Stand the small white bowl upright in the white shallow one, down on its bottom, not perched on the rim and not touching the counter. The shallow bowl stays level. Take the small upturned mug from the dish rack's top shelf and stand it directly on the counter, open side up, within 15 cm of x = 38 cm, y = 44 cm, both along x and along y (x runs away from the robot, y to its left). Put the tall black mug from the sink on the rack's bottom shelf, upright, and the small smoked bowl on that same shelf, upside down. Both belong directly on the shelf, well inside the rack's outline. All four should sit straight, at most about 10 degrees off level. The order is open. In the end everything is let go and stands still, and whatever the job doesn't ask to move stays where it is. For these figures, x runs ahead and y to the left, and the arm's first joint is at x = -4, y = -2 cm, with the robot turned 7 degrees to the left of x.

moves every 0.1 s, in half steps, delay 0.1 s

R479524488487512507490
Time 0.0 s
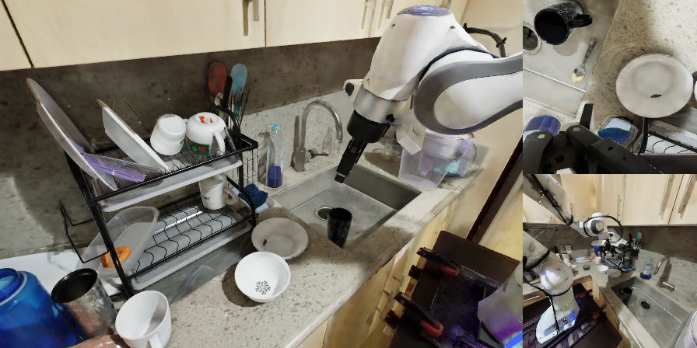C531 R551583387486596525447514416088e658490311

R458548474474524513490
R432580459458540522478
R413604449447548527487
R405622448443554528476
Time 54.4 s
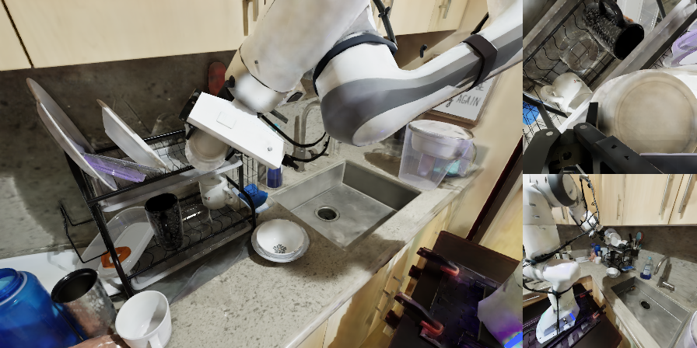C531 R476559363452573549415448494080e622489331

R543650436546508448490
R526656446546498440490
R511654453547490434490
R500654458544486428490
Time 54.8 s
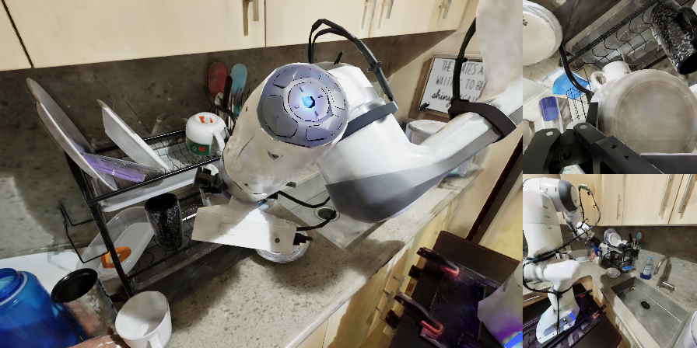C531 R484580355473570566405472490080e612492328

R494654461542482424490
R491654467538478420490
R491656473535478415490
R492656483529480413490
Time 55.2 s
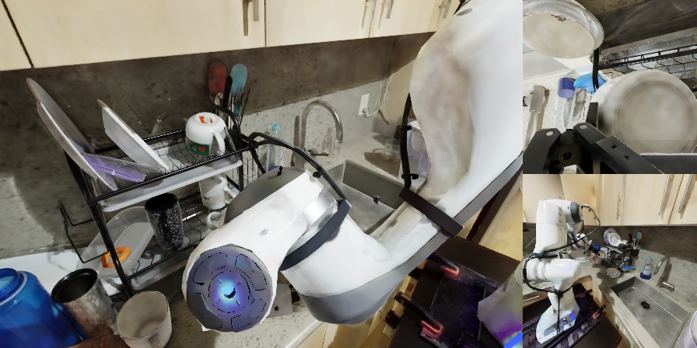C531 R486605351493561579402510483080e592504322

R493656491525482412490
R490638495518484419490e394646473
R492618495513488429490e414638477
R489572493505490450490
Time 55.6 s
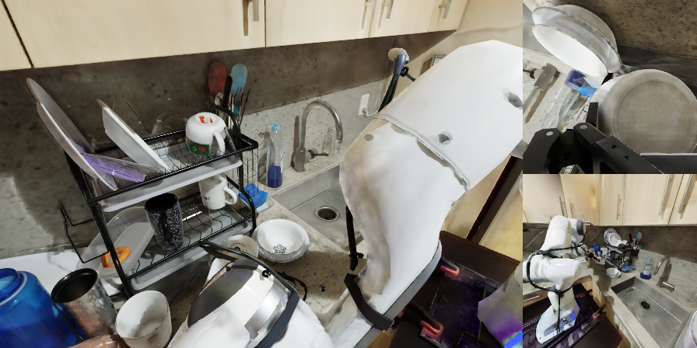C531 R487631351511548587417552481080e574524317

R489530491501492468490
R489500491498494480490
R493482489497494486490
R497480488497494488490
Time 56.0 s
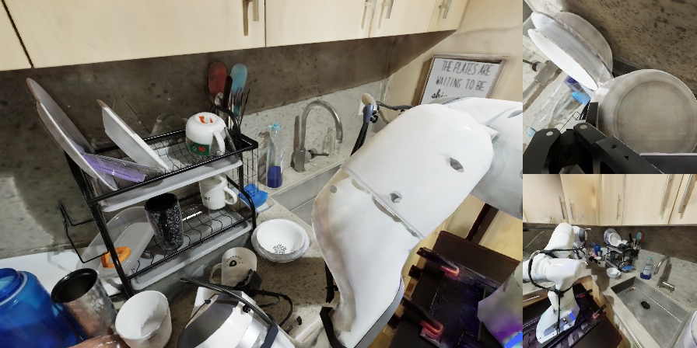C531 R485637352514546588422559482080e569534315

R503486488497494488490
R507492489497496490490
R507494493497498494490
R506496497
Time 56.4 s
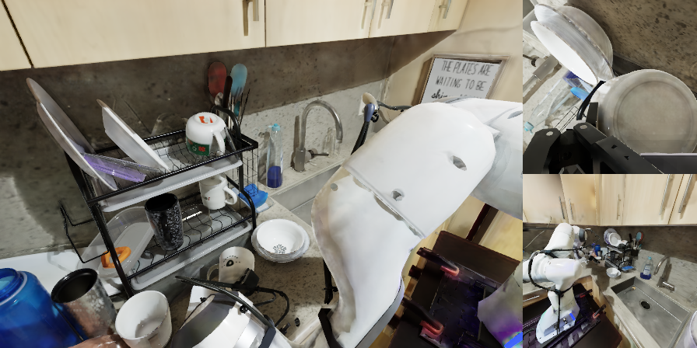C531 R485636350514546588424562480080e569534315

R506496501
R506496501
R508498501
R508500501
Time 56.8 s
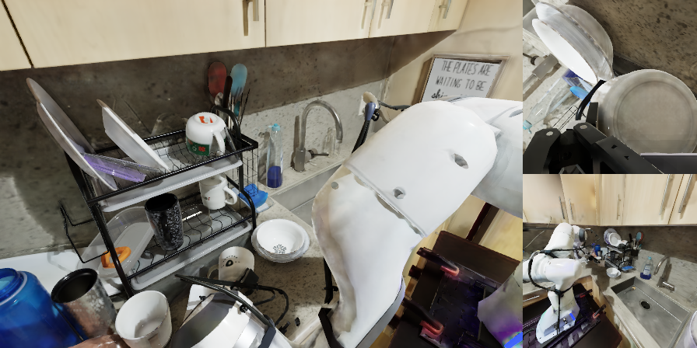C531 R485635350514546588425563479080e569533315

R506500501
R506500501
R504502500
hold
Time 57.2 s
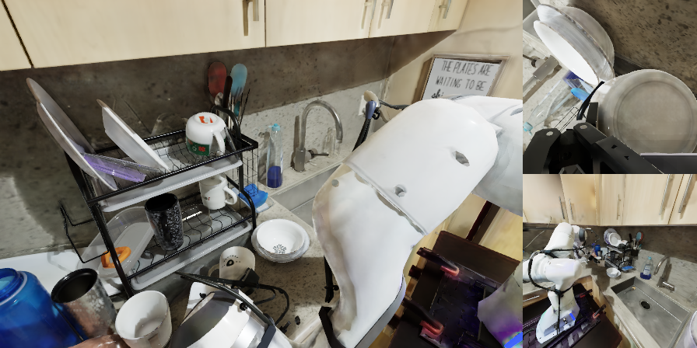C531 R485635350515547587425563479080e569533315

hold
hold
hold
hold
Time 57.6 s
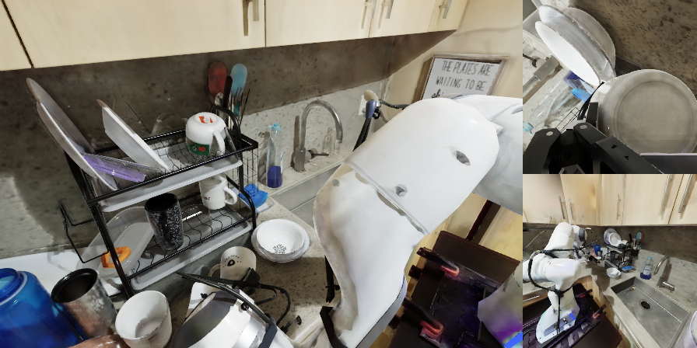C531 R486635350515546587425563479080e569533316

R498514500
R500528502498500502490
R500548502494500501490
R498564502492502501490
R496570504494502503490
R494570503
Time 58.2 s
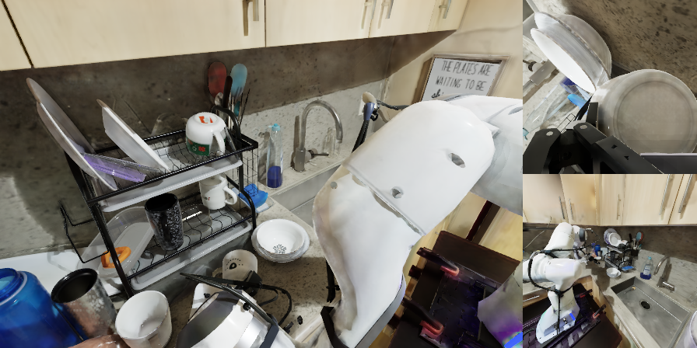C531 R487639350515548586426563477080e569533316

R492560501
R488548499
R484534498
R482522498
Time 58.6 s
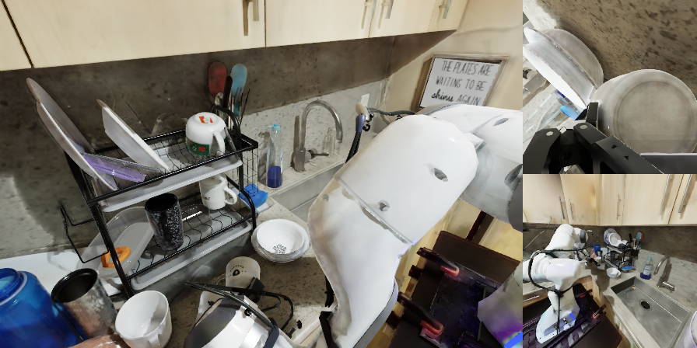C531 R488646351516550585426563477080e567536316

R480518498
R480516498
R478518498500500504514
R476518498500500504507
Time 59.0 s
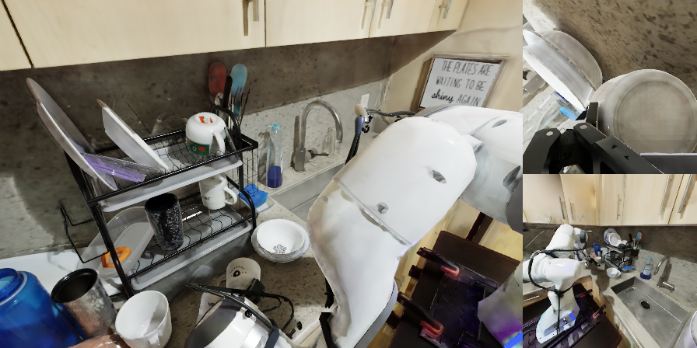C531 R488646350516550585426563477080e567536316

R478518498500500504507
R482516500
R486516484
R489516467
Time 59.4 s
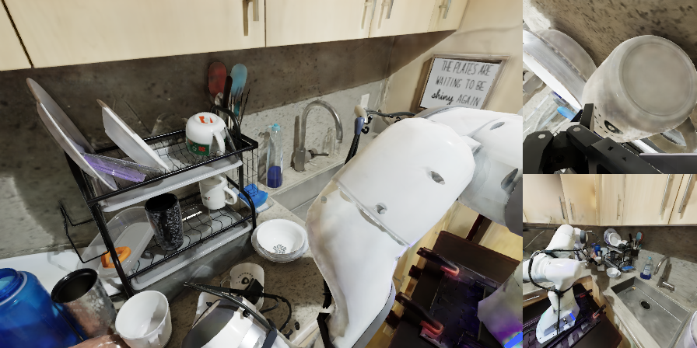C531 R486646350515550585425562476087e567537316

R494510445496502504500
R502504426489504505500
R512490439474508513500
R522472462460510522500
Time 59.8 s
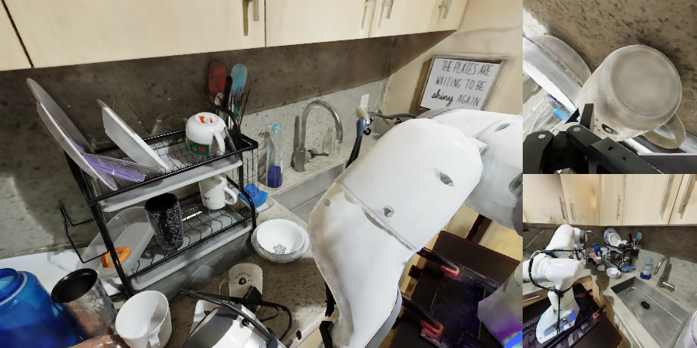C531 R486646342514555583424559474087e569534317

R529458491445512528500
R541448514436514534500
R549448529430514537500
R557454530426514539500
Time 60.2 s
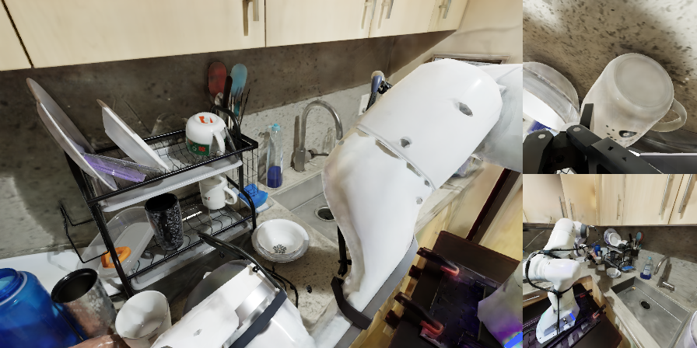C531 R485641341509575566415541465087e574523324

R558468526424514538500
R556476524424512538500
R546486523426510537500
R538494524430510537500
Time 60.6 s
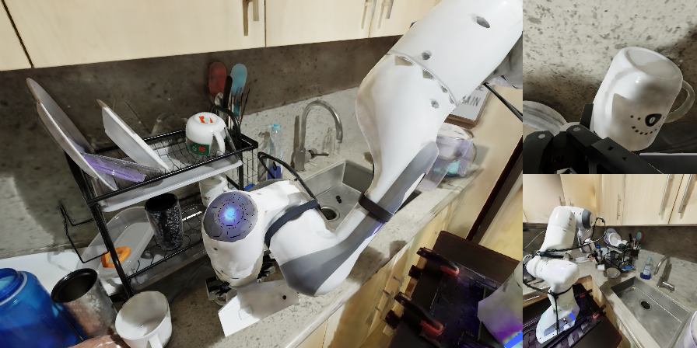C531 R489635347493596527407503464087e590506340

R528500521436508534500
R520502518445506530500
R513504513453506527500
R507502509457504526500
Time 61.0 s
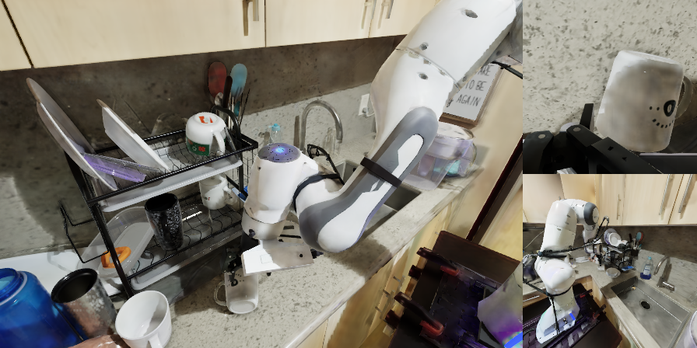C531 R492635351479598500406480472087e598502349

R501504506459504524500
R495506508462504522500
R491510511460504522500e527542609
R485510512457506524500
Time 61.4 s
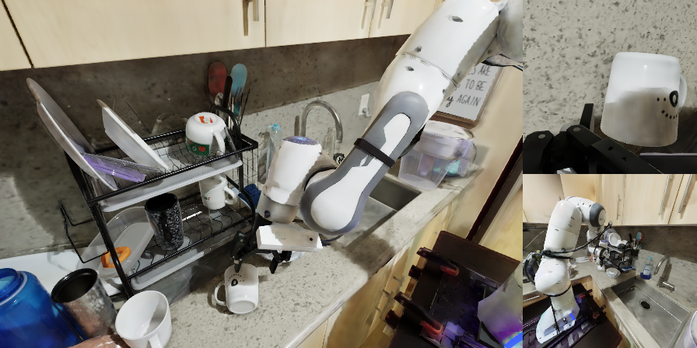C531 R494635354467592480409464482087e604504363

R483508510459506524500
R479506510463506524500
R477502504474504519500
R478498498482502514500
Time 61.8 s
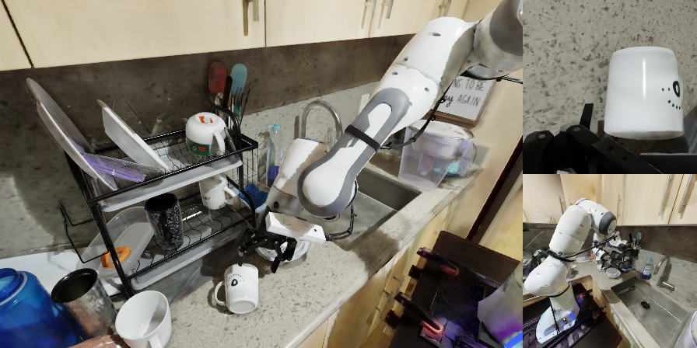C531 R495636357459585466412454491087e608510376

R479494494489502509500
R479490492493502507500
R478488496497502506500
R480488500
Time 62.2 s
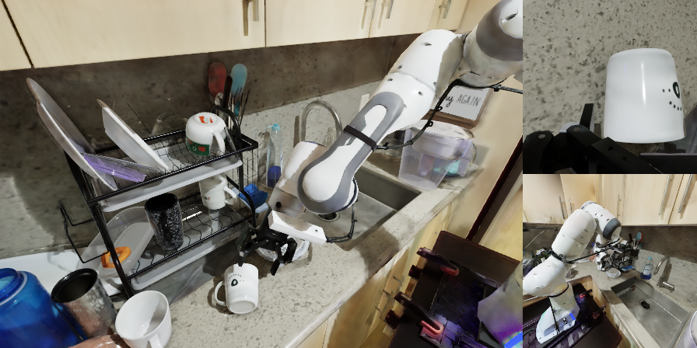C531 R494637356457582463413451493087e610513381

R485492505
R489496505
R491500505
R494500503
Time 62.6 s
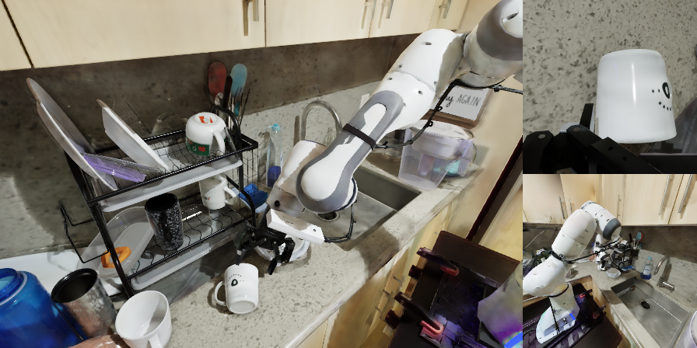C531 R492636356456582463414450493087e610513381

hold
hold
hold
hold
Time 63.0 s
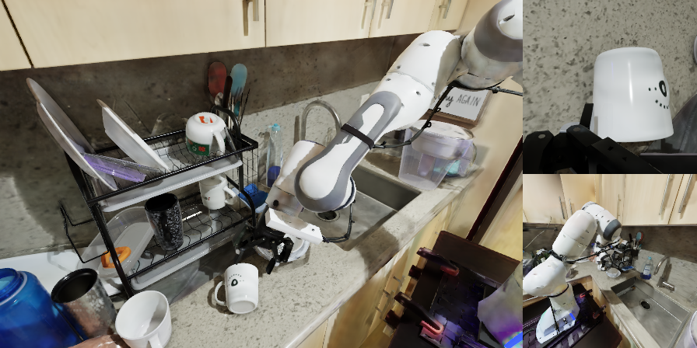C531 R492636357455581463414449494087e609514381

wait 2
R497514492501496494500
R491526485501492490500
R485544474499490486500
R477556469500488484500
R475560469501490486500
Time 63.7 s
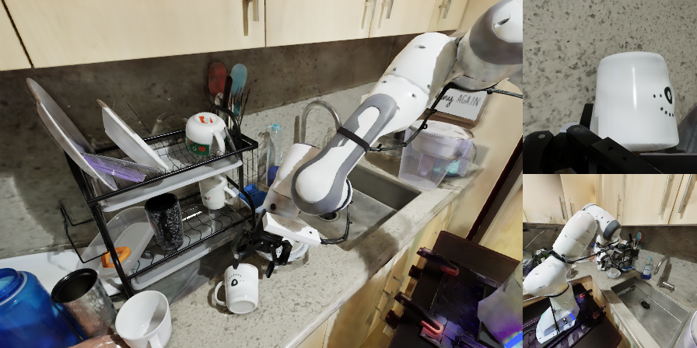C531 R490639354459583461412453491087e605515380

R475560471501494488500
R478558478501498490500
R480554480501500492500
R483546486501500494500
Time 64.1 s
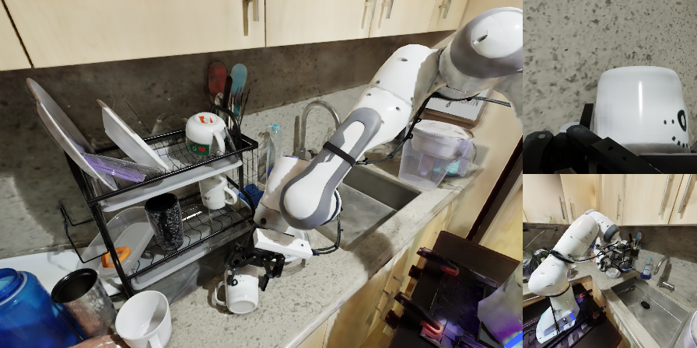C531 R487646350463584460412455488087e599519379

R485540490
R488530495
R492520499
R494514501502504496500
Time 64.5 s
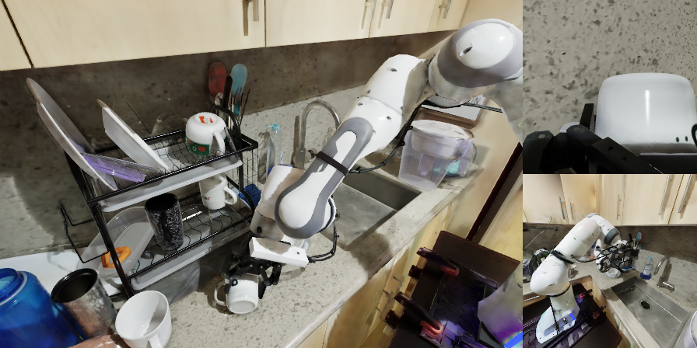C531 R486651348464584458411456487087e596523379

R496510502502504496500
R498510502504504496500
R498510502504504496500
R498508500502502496460
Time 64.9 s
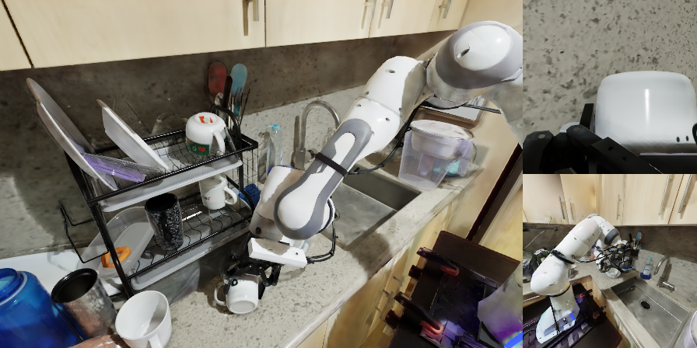C531 R485651348464584459411456488087e595523379

R498504500502502496460
R500502502500502498460
R502502502500500498460
R506480503500500500460
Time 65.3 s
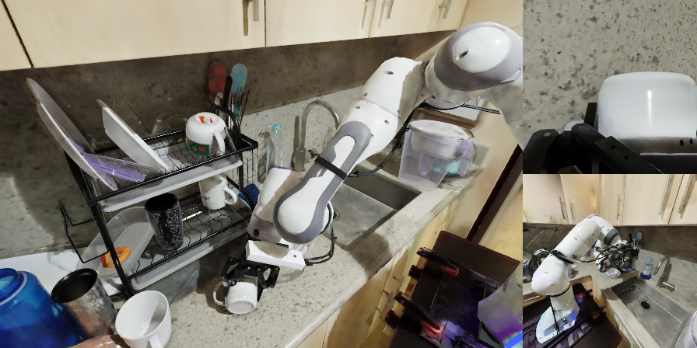C531 R485652348465585460410457488082e594523378

R506458503500500500460
R508424503507498493490
R512390501516494486490
R520358498533490469490
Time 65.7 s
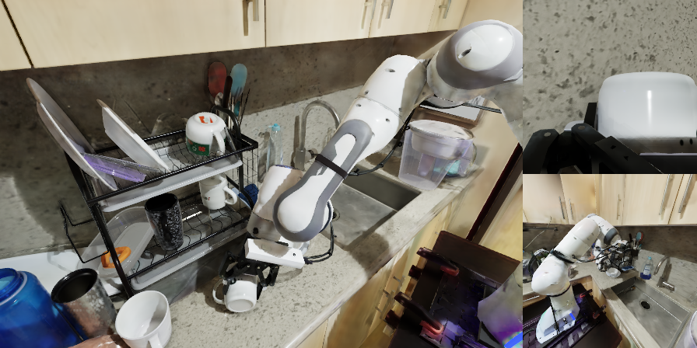C531 R484648348466586461410459488082e594519374

R525340495549486455490
R527348495567490453490
R525358495579494456490
R522394498586504469490
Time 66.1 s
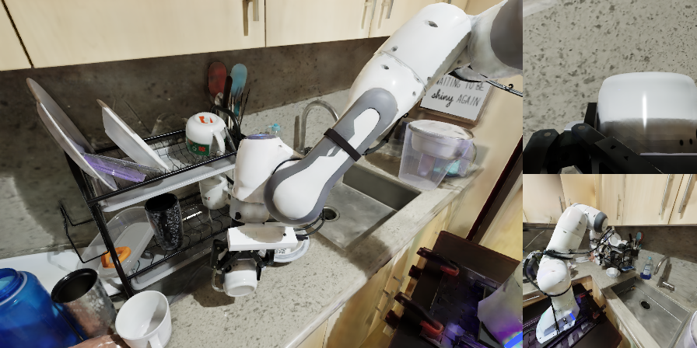C531 R486629347489598486405485473082e595507356

R521432506589510477490
R519470512588514487490
R515494514587516493490
R507516513586514501490
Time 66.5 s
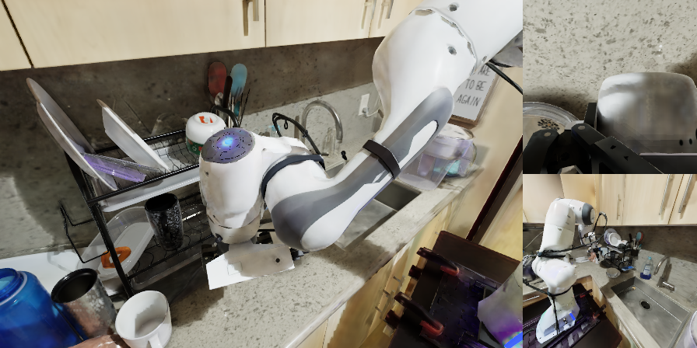C531 R488620346497594533403505477082e593503339

R499532508586512505490
R486570499583508513490
R479604492581502518490
R473636489568496521490
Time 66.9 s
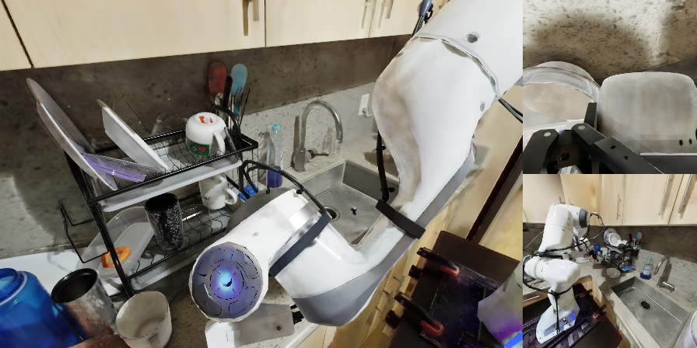C531 R487625346493570571401505485082e585510328

R471656489558494522490
R478640496537496514490e420622437
R486614503522498504490e442600456
R491574509510500497490
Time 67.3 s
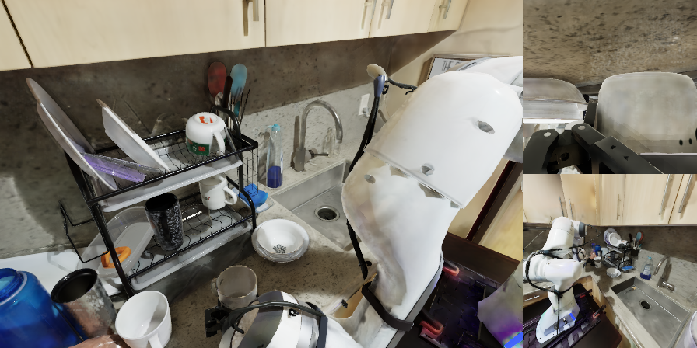C531 R485645343483551584402498482082e574523319

R493542509505500494490
R499520508503502492490
R503512506501502492490
R510510503501500492490
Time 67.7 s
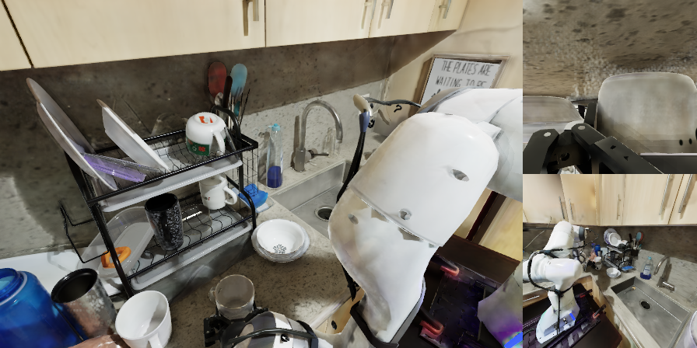C531 R482651344482548586402496482082e570530316

R514512503501500490490
R516514504501500490514
R518514504501500490505
R516514504501500490505
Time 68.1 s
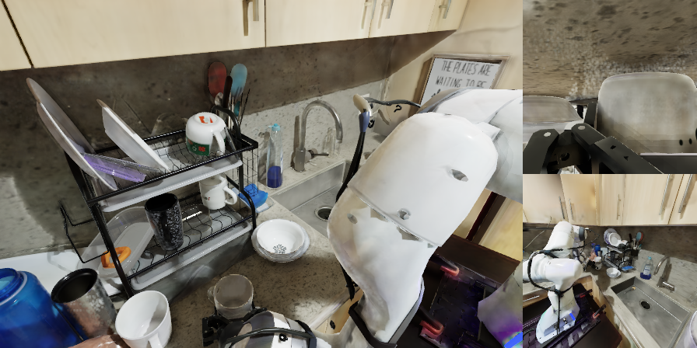C531 R482651344483548586402496482086e570531316

R514512501501500490500
R512510499499500492500
R510510497499500494500
R508510497
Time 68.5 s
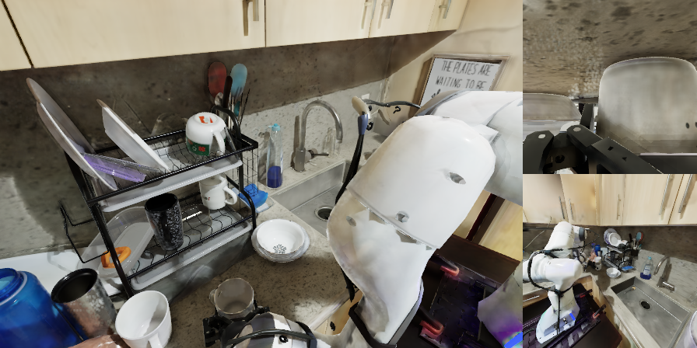C531 R483651345483547587402499482087e570531316

R506506497
R506504499
hold
hold
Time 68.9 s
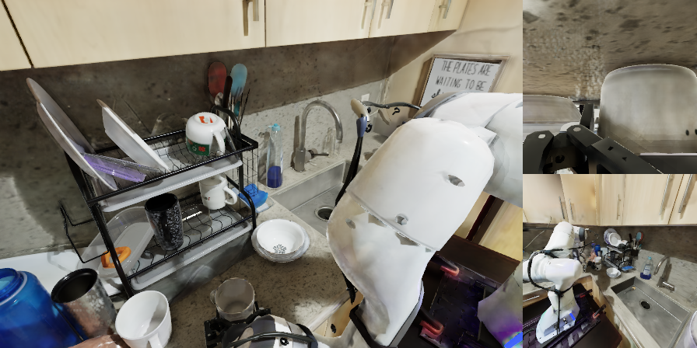C531 R483652344484548586402500482087e570532316

hold
hold
hold
hold
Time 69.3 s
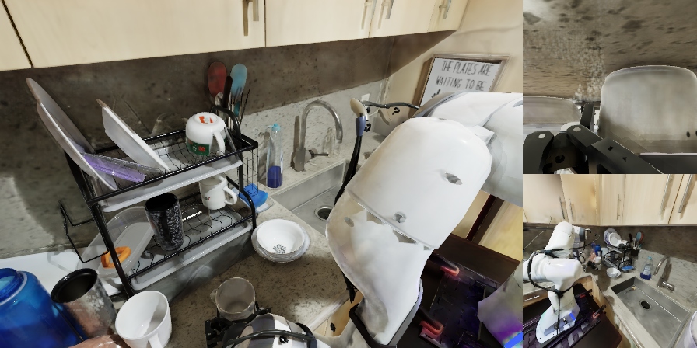C531 R484653344485548586402500482087e570531316

hold
R501492486494500499500
R503486472488500499500
R505476452480500498500
R504466440474498497500
R504440440470498497500
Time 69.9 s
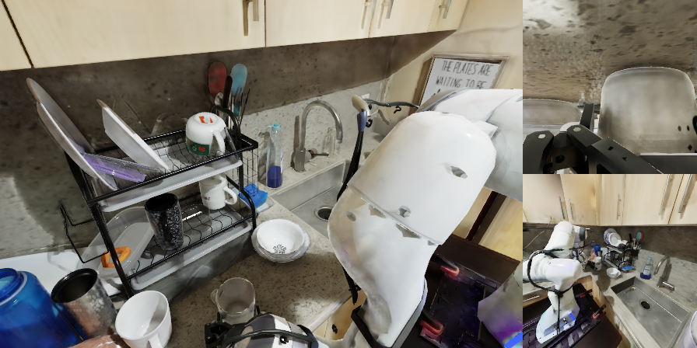C531 R484652340486552584401501484087e570530317

R508418446468496497500
R510390459468496497500
R513370469468496497500
R516374478472496497500
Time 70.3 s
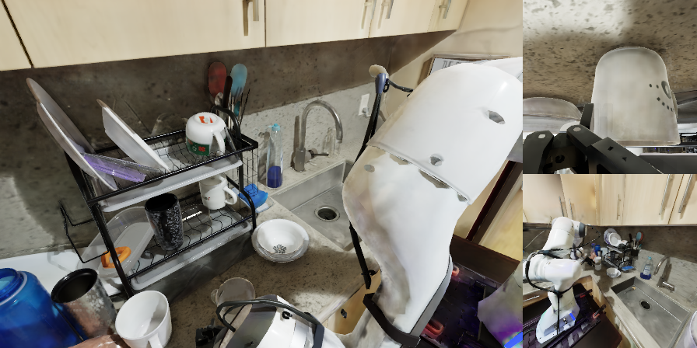C531 R484638331489566574401501484087e577519320

R518388482478496498500
R519430490486496501500
R517468494492496501500
R514496497494496501500
